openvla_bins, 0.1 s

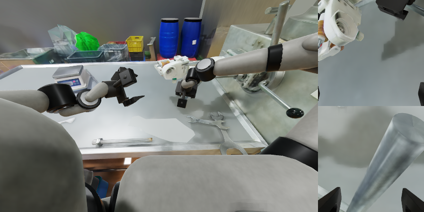R 161 -61 595, 24 36 90, -92 -21 33, 57. L -87 -83 425, 69 -22 69, 32 95 -2, 89. Base. Camera 566, 0 -70 -72

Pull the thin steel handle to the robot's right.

130 132 125 126 127 123 142 128 128 128 128 128 128 255 128 128 128
